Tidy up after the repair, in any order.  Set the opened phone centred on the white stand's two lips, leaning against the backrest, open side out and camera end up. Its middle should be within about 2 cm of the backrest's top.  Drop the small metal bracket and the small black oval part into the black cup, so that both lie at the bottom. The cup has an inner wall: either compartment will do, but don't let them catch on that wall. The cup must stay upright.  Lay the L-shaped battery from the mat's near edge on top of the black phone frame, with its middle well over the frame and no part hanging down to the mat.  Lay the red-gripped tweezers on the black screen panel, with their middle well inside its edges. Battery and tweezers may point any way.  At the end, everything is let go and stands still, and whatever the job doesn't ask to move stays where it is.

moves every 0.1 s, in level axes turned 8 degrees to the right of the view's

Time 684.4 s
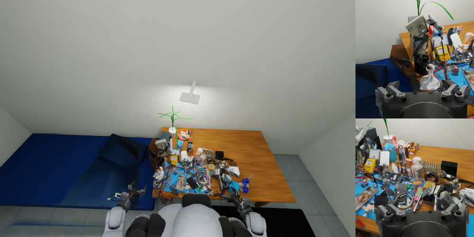C562 R573658305468559574592501539090e592613161 L413654287513557582599501484090e430608139

R493505499498497498460
R486510498496495495460
R469520496493489490460
R454529495490483487468e557493539
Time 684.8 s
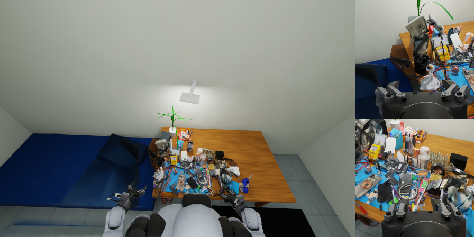C562 R568663304468566568589496546048e598612164 L413654287513557582599501484090e430608139

R444532494488480486479e614449590
R442535491487479484490
R440546483483476480500e594422701
R447551479484474479500e542442705
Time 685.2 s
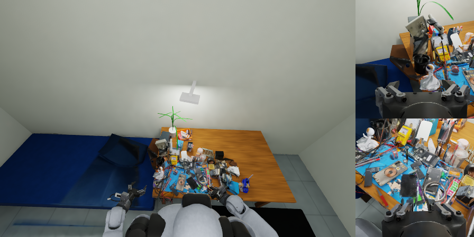C562 R539673304460578548572494569028e635598209 L413654287513557582599501484090e430608139

R478544483486483477500e514446671
R487556484484481469500e482436702
R491569485481477460500e437414738
R491581486480471451500e395407754
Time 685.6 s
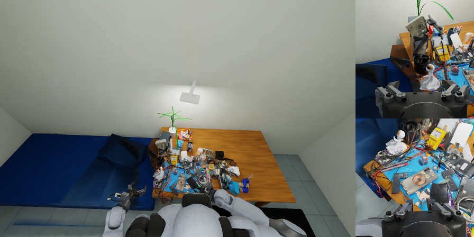C562 R517676300451580536562503578028e635601237 L413654287513557582599501484090e430608139

R495593490480464443500e345388764
R513600499484459435500e314369751
R537605515490456430500e287351724
R568606538500462432500e300354676
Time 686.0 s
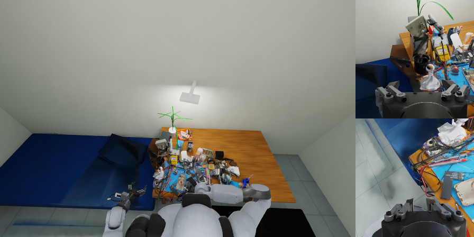C562 R483690276452588495534524591028e606601286 L413654287513557582599501484090e430608139

R590601567510471437500e324370623
R595580587516483450500e365397571
R568546582516493470500e416437529
R525514539507499491500
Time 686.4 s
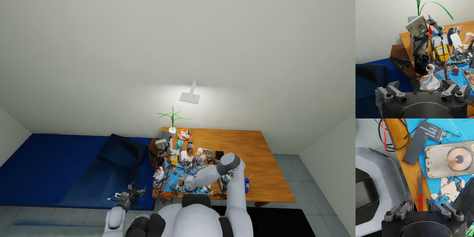C562 R506714296500600501521499598028e565572313 L413654287513557582599501484090e430608139

R504504501
hold
hold
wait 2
R499502500
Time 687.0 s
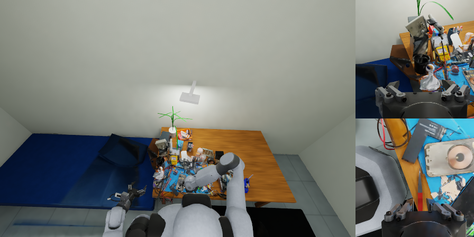C562 R506714296500600501521499598028e564572313 L413654287513557582599501484090e430608139

R498504500
R498505500e485493501
R498505501e482491502
R500504504
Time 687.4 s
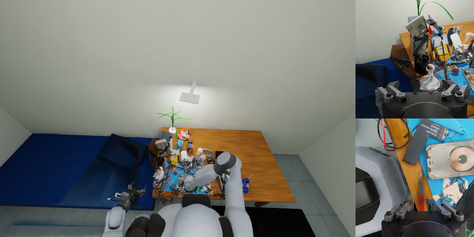C562 R505716296500600500521500598028e559571314 L413654287513557582599501484090e430608139

R500504503501499500500
R499504501
R500504500
R500503500e493498500
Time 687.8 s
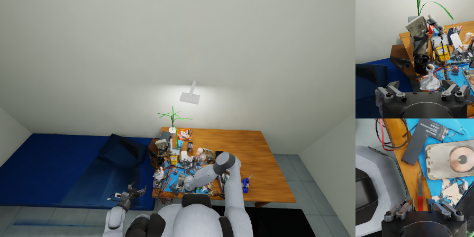C562 R505718296500600501520499598028e558572314 L413654287513557582599501484090e430608139

R500503500e493498500
R501503501
R501503501
R500503500
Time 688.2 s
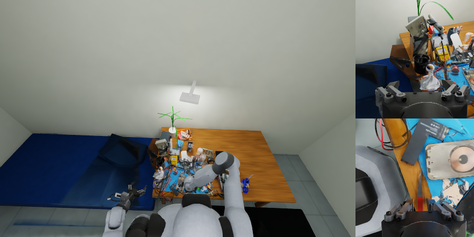C562 R505718296500600501520499598027e557571314 L413654287513557582599501484090e430608139

R500500500
hold
R500499500
R501498500
R501499500
R500500499500500500473
R500502499500500500473
R500501500500500500485
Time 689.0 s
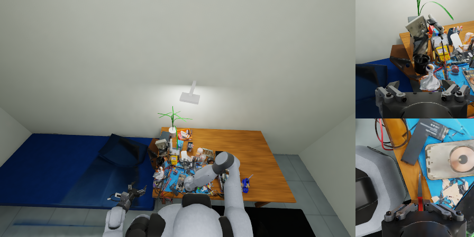C562 R505718296500600501520499598010e557571314 L413654287513557582599501484090e430608139

R500501500500500500491
R500501500500500500491
R500501500500500500491
R501492500
R501484501
R504479508500505500491
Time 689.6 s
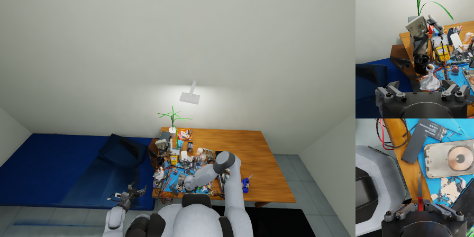C562 R506715297501600501521499598010e559568314 L413654287513557582599501484090e430608139

R505479513500510500491
R511486526500520500491
R514492535500529501491
R516496540501529501491
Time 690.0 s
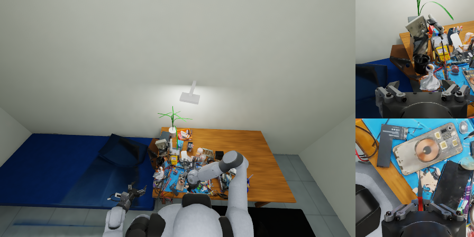C562 R511710305501600500547500588010e567565313 L413654287513557582599501484090e430608139

R513497537501526500491e515495497
R511499532501523500491e509497498
R512501530502521500491
R511508522501516500491
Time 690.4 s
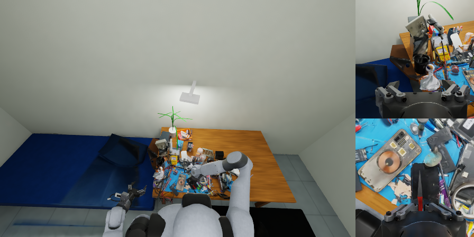C562 R516710318501600500575499567010e572564312 L413654287513557582599501484090e430608139

R507514516500511500491
R503515509500506500491
R501513505
R499507501500500500517
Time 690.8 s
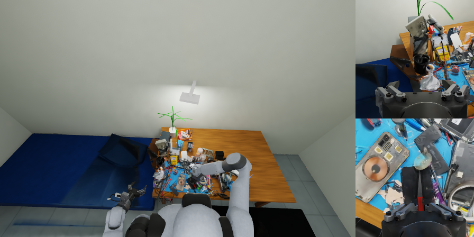C562 R518716322501600500581499559011e573569312 L413654287513557582599501484090e430608139

R499502501500500500517
R499500501500500500514
hold
hold
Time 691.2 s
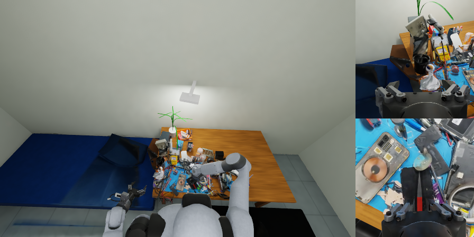C562 R518716322501600500581499559025e572569312 L413654287513557582599501484090e430608139

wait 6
R500493500
R500485500
R496476502501501500540
R492471501501502500540
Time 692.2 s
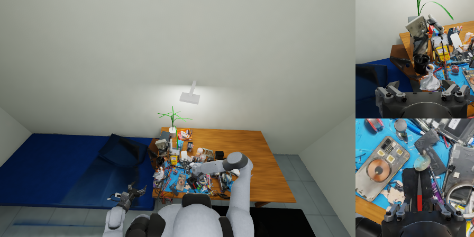C562 R517709322502600501581498558047e573565312 L413654287513557582599501484090e430608139

R482478501500511501540
R475486503500521501533
R468493505500525500522
R463496505500526500510e497531501
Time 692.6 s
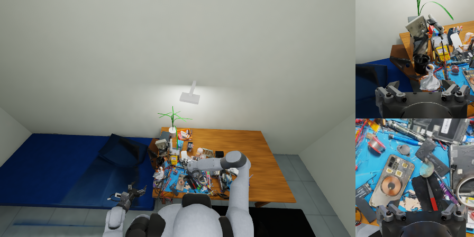C562 R508704322501600499594499534087e570564313 L413654287513557582599501484090e430608139

R466498505501523500500e506543498
R469500502500521502500
R473503503500521502500
R476506503500522501500e501548491
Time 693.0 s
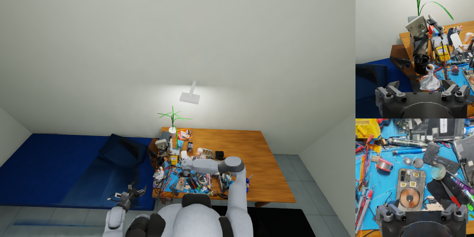C562 R495704324501600500600499503089e571582311 L413654287513557582599501484090e430608139

R481513501499514500500
R484519501499506501500
R494517503e499531491
R501513502e506532488
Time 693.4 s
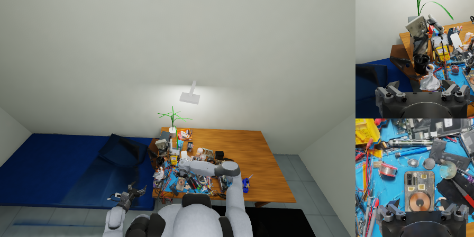C562 R489710324501600500599499490089e569596308 L413654287513557582599501484090e430608139

R500507499
hold
R501500502
hold
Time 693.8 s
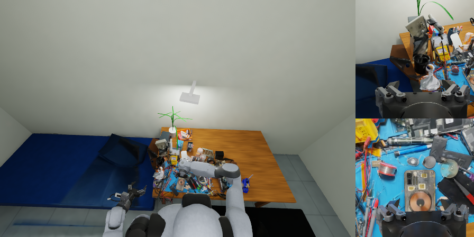C562 R489712324501600499599499489089e570600307 L413654287513557582599501484090e430608139

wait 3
R501508500
R501516501
R501518499e500526489
R500516499e501530486
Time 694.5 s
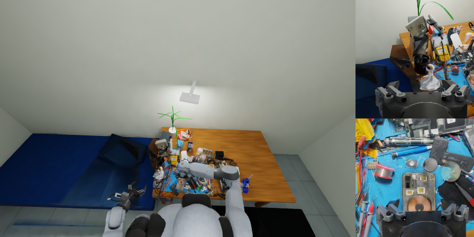C562 R489717325501600500599499490089e570605305 L413654287513557582599501484090e430608139

R498510497499501501460
R499503500500500500460
R499499500500500500460
R500500499500500500460
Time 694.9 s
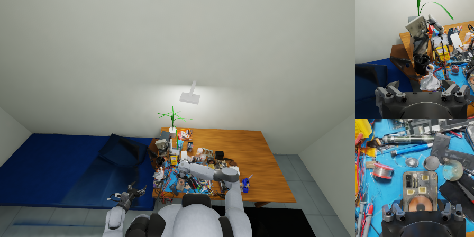C562 R489718325501600500599499489073e570608303 L413654287513557582599501484090e430608139

R500500499500500500460
R499500499500500500460
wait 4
R500491496
R499483492
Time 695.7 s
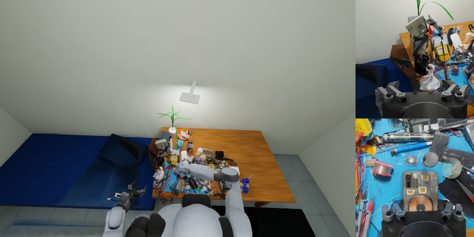C562 R489717323502600500599498489073e571607303 L413654287513557582599501484090e430608139

R498464488507494500490e517497497
R498448484514488500490e522492499
R495437487516482503490
R498432499518478504490
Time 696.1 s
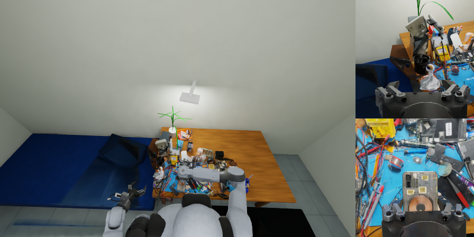C562 R490696320499598520600500508073e579602303 L413654287513557582599501484090e430608139

R503443512516481503490
R503455514513483502490
R503471513509489501490
R502481507505494501490
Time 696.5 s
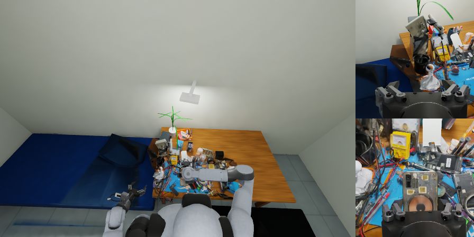C562 R491680325491593535596499528073e587592304 L413654287513557582599501484090e430608139

R500492503502497501490
R501497503e502492502
Re500493502
hold
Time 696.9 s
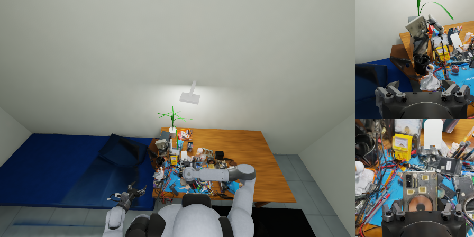C562 R491678326490593536596499530073e588589305 L413654287513557582599501484090e430608139

hold
hold
R500497509501500500490
R501494518503500501490
R503488539506500502490
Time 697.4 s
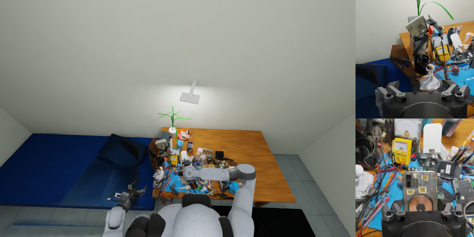C562 R491677330488592538595499531073e589588305 L413654287513557582599501484090e430608139

R504483556508501502490
R504482568510502503490
R502485570510501503490
R498494570513502502490e495513499
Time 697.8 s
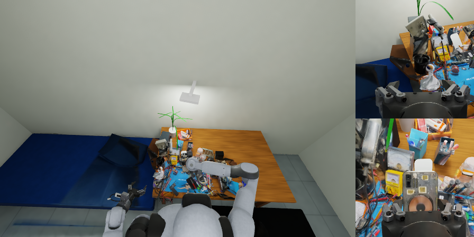C562 R491671357485585551595499530073e590586305 L413654287513557582599501484090e430608139

R492499571516502502490e487523500
R488510557512501502490
R491511555511502502490
R492515542508502501490
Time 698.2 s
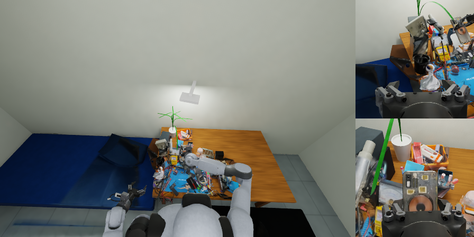C562 R486673381483573566596497528073e583593306 L413654287513557582599501484090e430608139

R494521528504501500490e482518500
R495519517e487517498
R499516511
R499510507
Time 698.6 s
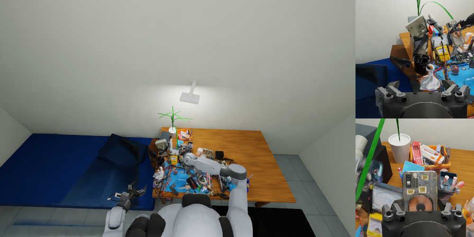C562 R484681387483572567596497528073e578598305 L413654287513557582599501484090e430608139

R499508505
R500505503501500500518
R500502502501500499518
R500501501500500499515
